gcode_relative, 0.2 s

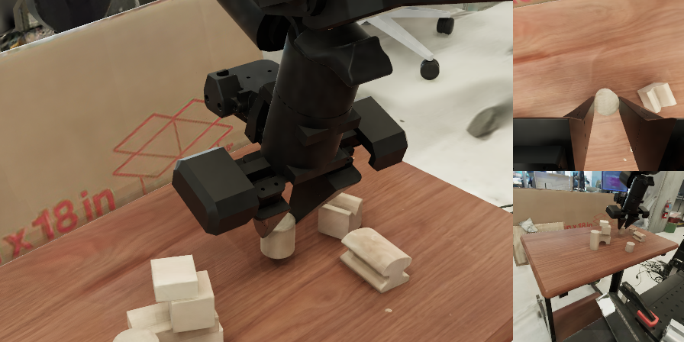R 526 -70 43, 29 -4 -96, -13 -99 0, 26. Camera 112 319 457, 63 -56 -54, -66 -75 0

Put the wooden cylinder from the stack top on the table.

G91 G1 X-0.8 Y-0.1 Z-0.8 A-0.1 B0.2 C-0.2 S22.4
